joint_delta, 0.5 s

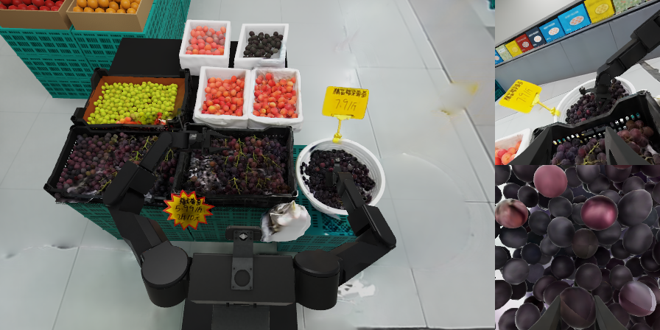R joints -39 49 51 -66 -66 -9 49, 528 -436 -22, 43 1 -90, -1 -100 -1, 23. L joints 66 -38 -54 77 42 -61 14, 487 72 336, 0 -100 -1, -91 0 -42, 39. Camera -103 1 1181, 51 -1 -86, 2 -100 2

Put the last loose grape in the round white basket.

R500500502501504500500514 L500500500500500500500501
